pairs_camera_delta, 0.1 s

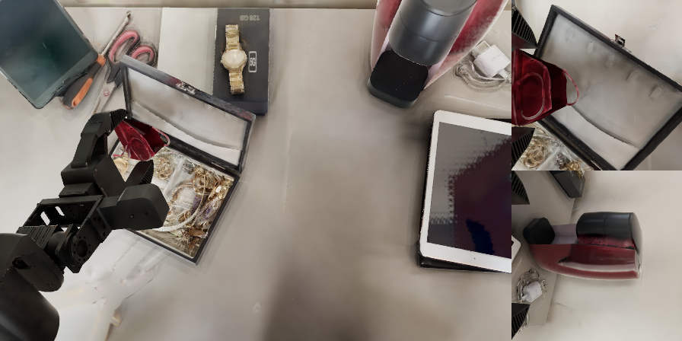R 372 -12 767, -32 -80 50, 94 -33 9, 94. L -176 -51 891, 28 -61 74, 31 79 54, 83. Camera 954, 0 -27 -96

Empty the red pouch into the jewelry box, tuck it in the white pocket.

L: position x=+29 y=-3 z=-7 rotation rx=-0.2 ry=+7.6 rz=-4.7 grip=-7
